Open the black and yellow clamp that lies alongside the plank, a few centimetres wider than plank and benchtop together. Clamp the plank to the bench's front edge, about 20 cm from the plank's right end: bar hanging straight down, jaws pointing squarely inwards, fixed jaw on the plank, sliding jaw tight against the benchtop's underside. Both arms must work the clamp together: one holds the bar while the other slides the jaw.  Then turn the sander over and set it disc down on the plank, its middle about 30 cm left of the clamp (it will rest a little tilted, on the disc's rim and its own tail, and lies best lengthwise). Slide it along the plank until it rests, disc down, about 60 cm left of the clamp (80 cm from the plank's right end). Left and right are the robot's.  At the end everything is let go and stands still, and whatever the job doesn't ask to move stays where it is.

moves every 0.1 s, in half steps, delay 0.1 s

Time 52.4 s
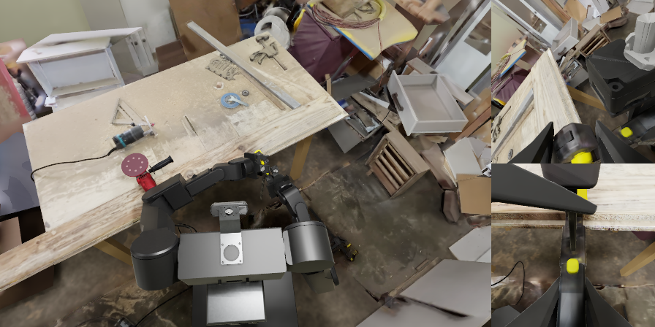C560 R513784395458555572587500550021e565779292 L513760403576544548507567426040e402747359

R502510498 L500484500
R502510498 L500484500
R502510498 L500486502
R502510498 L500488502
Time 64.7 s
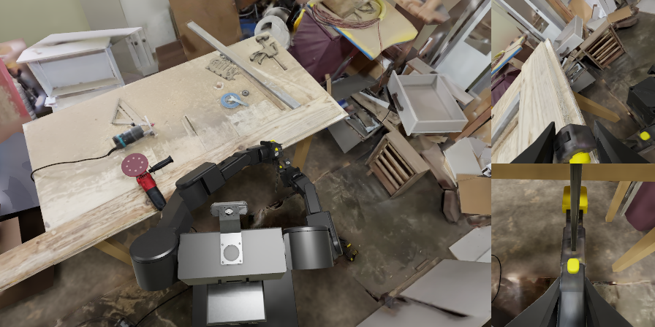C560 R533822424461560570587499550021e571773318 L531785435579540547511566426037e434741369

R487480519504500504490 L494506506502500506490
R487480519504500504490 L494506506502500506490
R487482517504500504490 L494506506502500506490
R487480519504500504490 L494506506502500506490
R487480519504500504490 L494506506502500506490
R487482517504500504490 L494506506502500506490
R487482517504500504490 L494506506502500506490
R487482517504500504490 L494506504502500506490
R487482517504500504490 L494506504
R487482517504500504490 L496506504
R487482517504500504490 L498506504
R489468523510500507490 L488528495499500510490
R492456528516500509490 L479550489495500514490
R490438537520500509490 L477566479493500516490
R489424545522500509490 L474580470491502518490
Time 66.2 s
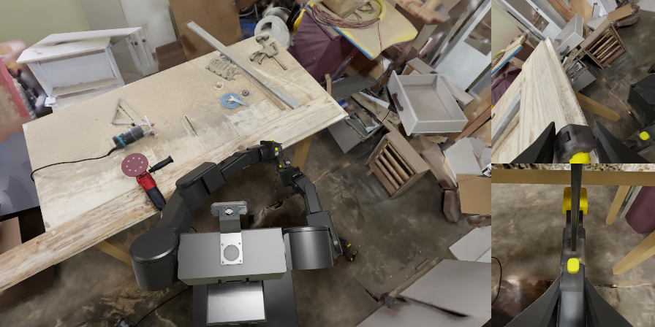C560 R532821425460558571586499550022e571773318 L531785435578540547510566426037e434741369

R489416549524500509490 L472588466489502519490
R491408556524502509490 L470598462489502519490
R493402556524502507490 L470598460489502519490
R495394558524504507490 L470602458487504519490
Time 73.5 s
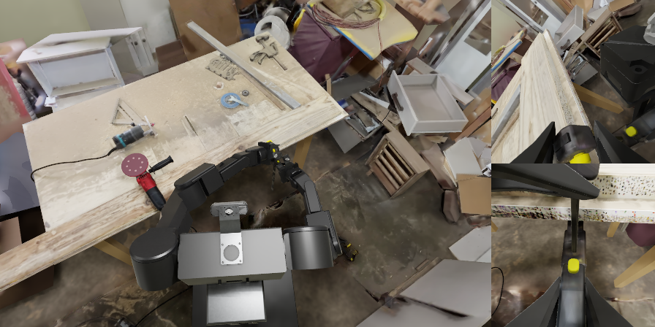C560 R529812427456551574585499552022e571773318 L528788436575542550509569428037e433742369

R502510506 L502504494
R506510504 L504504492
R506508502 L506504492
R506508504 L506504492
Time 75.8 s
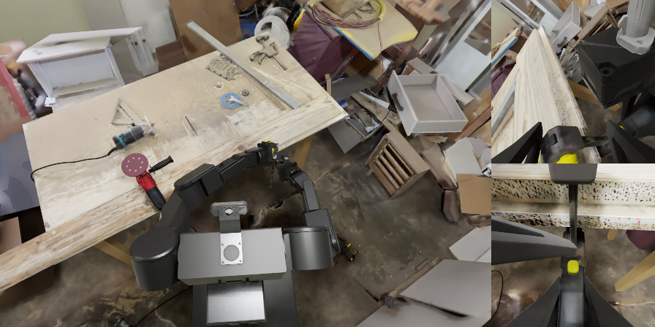C560 R528812429455549574585500552022e570773320 L527790435574545549507568427062e433742369

R517532485490504497500 L501482510
R517542475488504497500 L502484508
R517542475490504497500 L502484508
R515538479492502498500 L502484508
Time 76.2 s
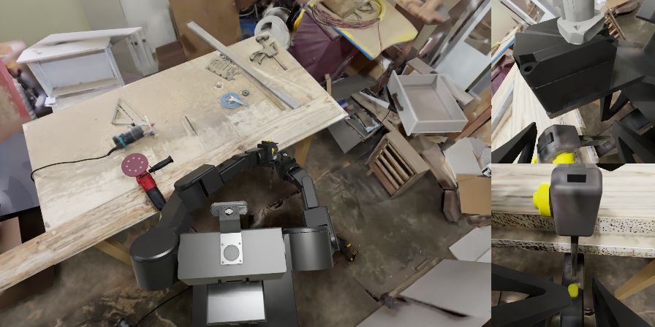C560 R525807432453546576585499553039e569773322 L527791435574545550508568427073e433742368

R513536479490502497515 L478472493
R515530483492502498515 L457462478
R511518491496502498509 L457462476504502496500
R510482493 L458470472
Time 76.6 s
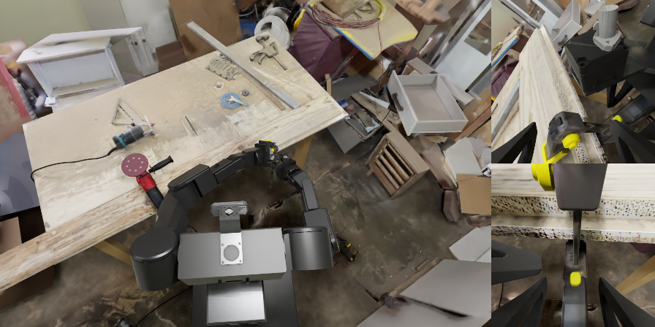C560 R526810430454548575585500552052e569774321 L522787433573545551507570429073e425743368

R506446492 L460468462
R502428498506498502500 L472462460498502492500
R508416504510498503500 L485474481500502494500
R516422501 L496488494
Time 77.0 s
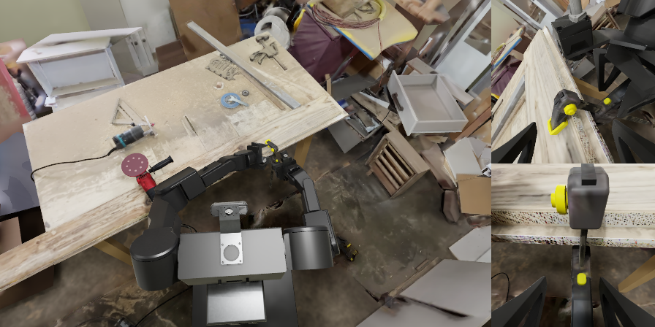C560 R525804428453549573585502552053e569774319 L515783427574545550506570429073e414744365

R514424499506502498500 L502494498
R508450498506500498500 L502494498
R506460498 L502494498
R510466497 L502494498
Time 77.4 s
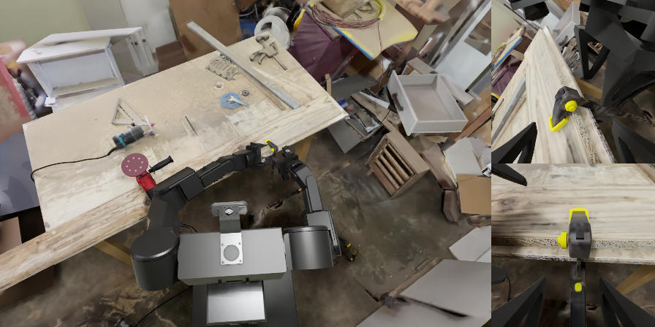C560 R526794428453548574585502552053e571774318 L514782427574545550506570429073e413744365

R512460499 L502496498
R510464501
R510470501
R510472501
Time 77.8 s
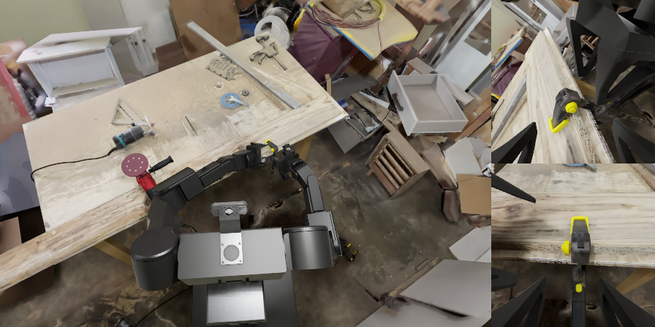C560 R526790427453548574585502553053e571773317 L514782427574544550507570429073e413744365

R512470501
R512470501
R510470501
R508478502
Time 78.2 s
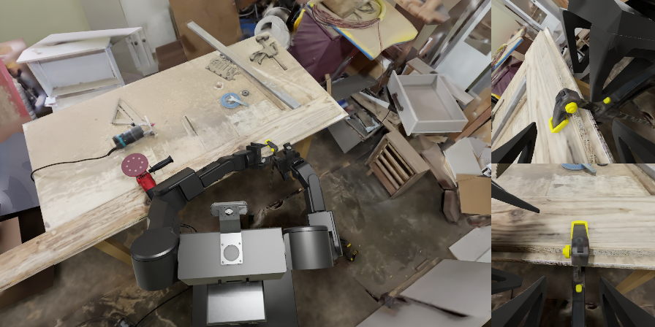C560 R527787427453548574585502553053e572773317 L514782427574544550507570429073e413744365

R508482502
R510486503
R510486503
R510488503
R510488503
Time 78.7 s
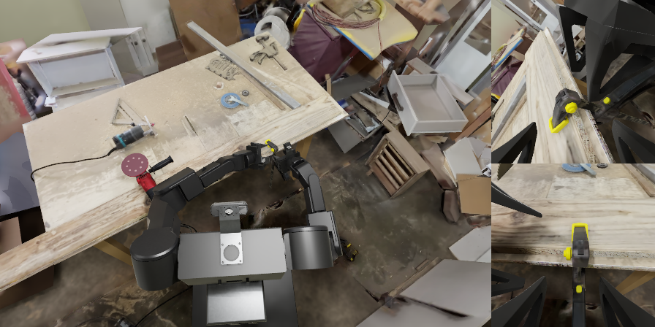C560 R527786427453548574585502553053e572773317 L514782427575544550507570428073e413744365

R508490502
R502492502
R500496502
hold
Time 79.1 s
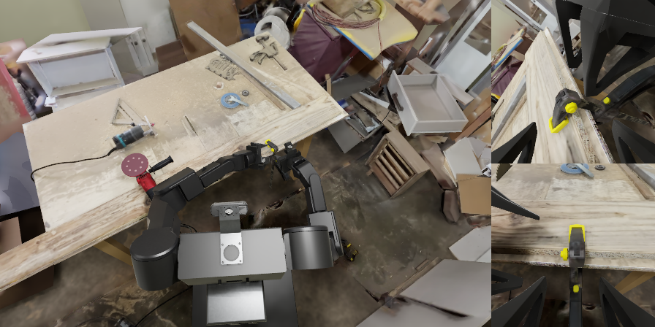C560 R528784427454548575585501553053e572773318 L514782427575544550507570428073e412745364

hold
R491506518 L477488487496488494505
R480516531 L452478471495476490505
R476520537 L448480463497480490500
R470522534 L450480461497482490500
R464524532 L450468463497478490500
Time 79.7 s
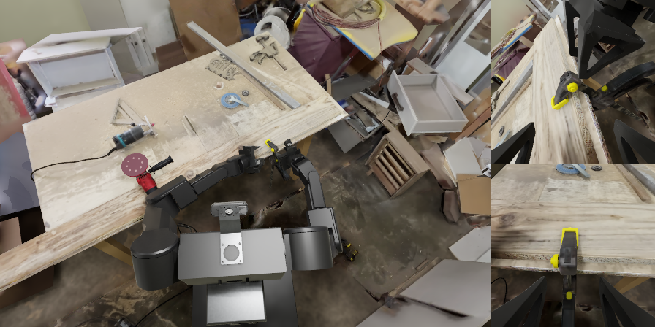C560 R528786431455548576586499552053e572772321 L506780422568542560522566428077e405750357

R466524526 L460466462497482490500
R475516517498498502467 L454474463497480490507
R482510507498498502467 L448470463497476488507
R484506505498498500480 L454474461497482490505
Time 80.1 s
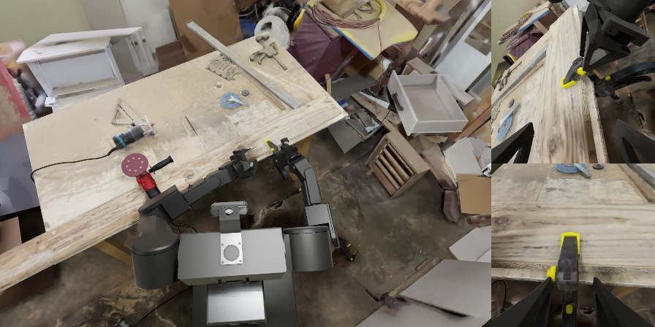C560 R525789435454548575585499552031e570772325 L496774416560540569539561431081e397756349

R488504507498500502479 L454476461495482490505
R488502507500500502480 L448468465497476490505
R488502507500500502480 L454472465497480490500
R488504505 L454476463496482492500e479524447
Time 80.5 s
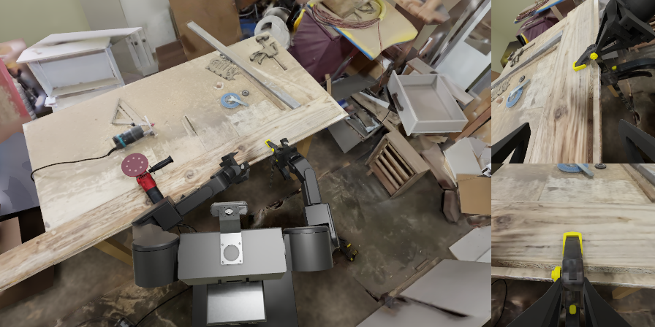C560 R525789434454548575585499553020e570772325 L486770409551539577554555436086e391760339

R488504505 L444472465497476490500
R488504505 L450474469501478490500
R494494502 L452478467498480494506
R498484496500500500490 L444476469496474492506
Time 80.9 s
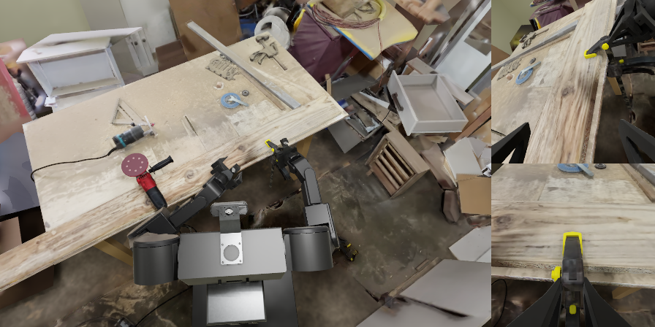C560 R525789434454548575585499553020e570772325 L476767403541540582567548444088e388765329

R500478496 L451476473500480492500
R510482499504502500490 L454484469498480492500
R522482503506502502490 L440482471496472492500
R522484503 L455486475498480494500
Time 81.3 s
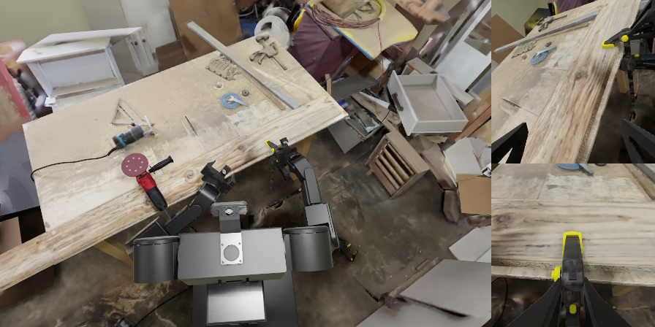C560 R525789434455550574585500552020e570772325 L465763397528540587580541455091e386767321

R533484512 L453488475498480494506
R547482521504502500490 L439486473497472490506
R549482521 L453490475498480492500
R560480529504508496490 L455494475496480494500
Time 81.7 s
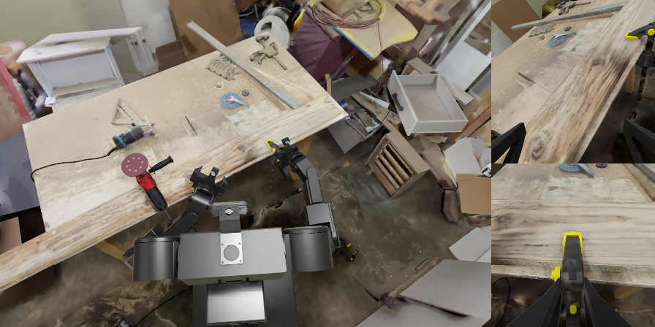C560 R526789435452548573584501554020e571771325 L455762392516542589589533468096e385770312

R572480534504508498490 L439492477496470492500
R562480530504506498490 L457492482498480494500e506512460
R560482529504506498490 L459500480496480494500
R558482529504506498490 L439498479497470490500
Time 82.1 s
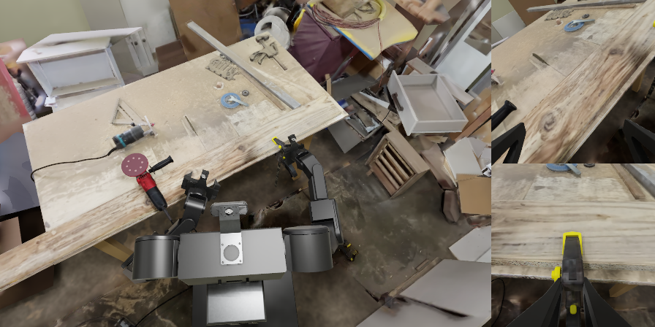C560 R534789439454548575585500552020e574768328 L444762387504545589594528482096e385771304

R547480525 L461498482498480492500
R553480525 L461502482496480492500
R559482527 L445504481495470490500
R551480527 L461502486498478494500
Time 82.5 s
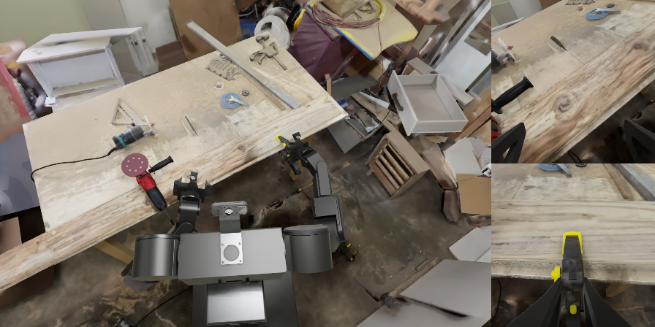C560 R540789442455548575586500552020e576766330 L434763383491549587598521498096e385773298

R557478527502506498490 L463508486498480492500
R557482527 L445510483497470490500
R564478534504504500490 L429518478493464490500
R572478536504506498490 L435518480493466488500e530516458
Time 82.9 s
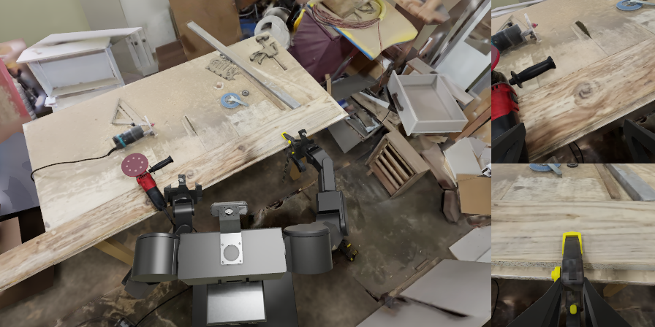C560 R546789446455548575586501551020e578762334 L424765379479553582598514516096e387774291

R572480534504506498490 L431518482493464488500e534516460
R566480536504504498490 L431524478493462486500
R566478536504504498490 L429522480493464490500
R568478536502506498490 L429526480491464489500
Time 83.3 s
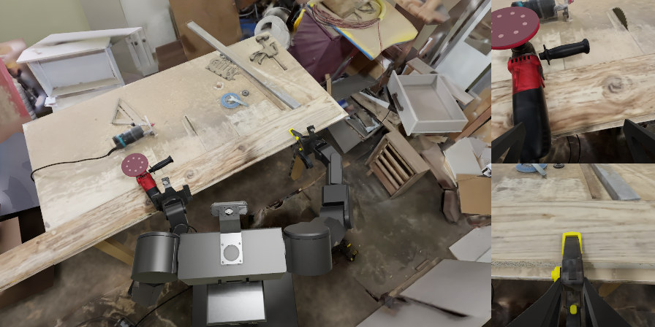C560 R556789451455548576586501550020e582757339 L410768375466560572592504539096e392776284

R570478534502506496490 L429526482493462490500e539516478
R570478534504506496490 L429526480491462489500e547518481
R566480532 L459522486492476492500
R564478532 L482508497498492502500
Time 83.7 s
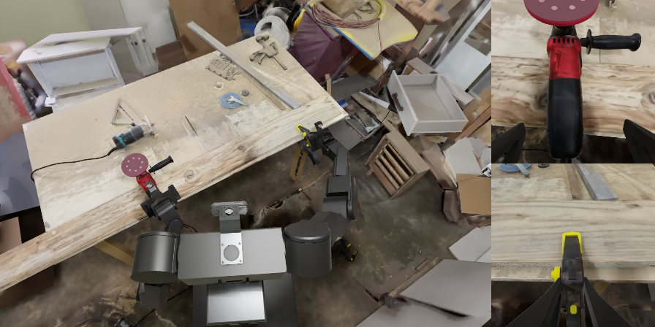C560 R565789457457548577587500549020e584750346 L398773371457568560580498560096e398778281

R564478532 L498504502
R563478528502506500490 L498504500e531510492
R555478523502506500490 L498504500e537512492
R531482518 L498508498
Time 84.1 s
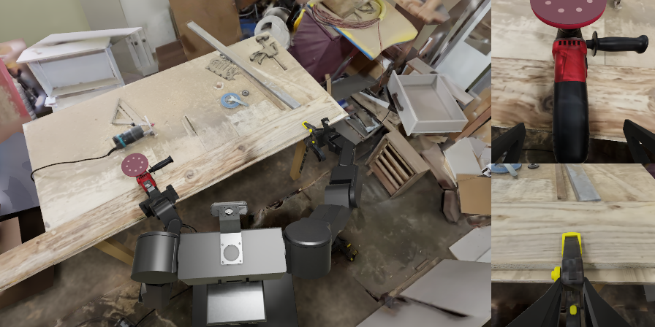C560 R573789461458548577588500548020e585741353 L396773371455567559579499561096e400779280

R513482515
R501488510502500500490
R495492510 Le532510494
R495492512500498500490 Le540512492
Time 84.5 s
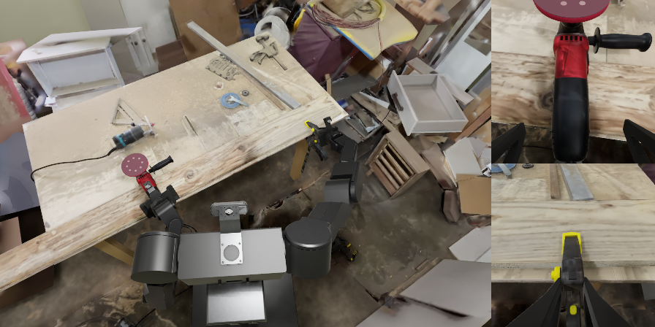C560 R576789462459548577588500547020e585737356 L396773371455567558579500561096e403780280

R498492508 L500502496
R496498506
R492506502500500500490
R492504502 Le530508494
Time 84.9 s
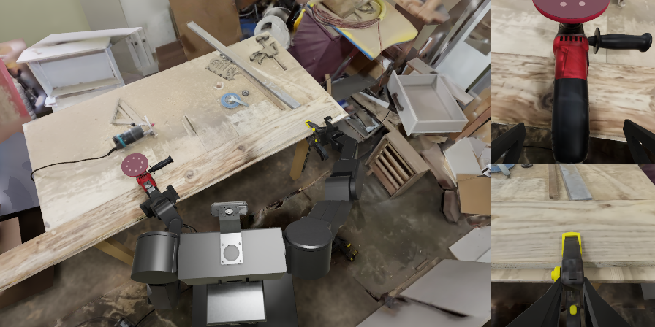C560 R576789463458548577588500547020e584735358 L397774371455568558579499562096e407781279

R492502504 Le528506496
R492504502
R492504502
R492502502
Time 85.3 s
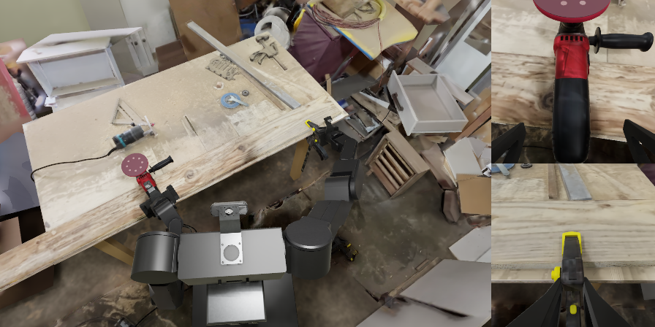C560 R576789463459548577588500547020e584735358 L396774370455568558579500562096e410782279

R492502504
R492502502
R492502502
R492502502
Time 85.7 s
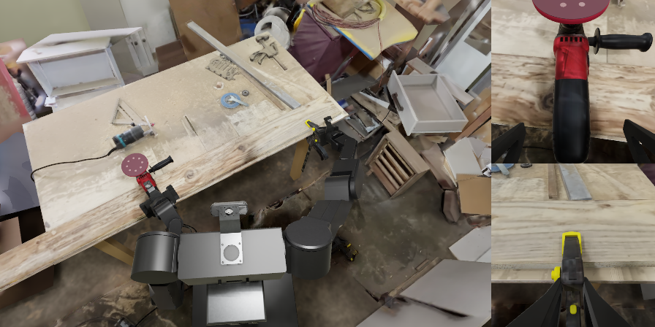C560 R576789463459548577588500547020e584735358 L396774371455568558579500561096e410782279

R490502501
R492502502
R492502502
R492502502
R492502502
R492502502500500502530 L487520519
R492502502500500502530 L474540537
R492502500500498500526 L480540531
R502498498500500500507 L478534535
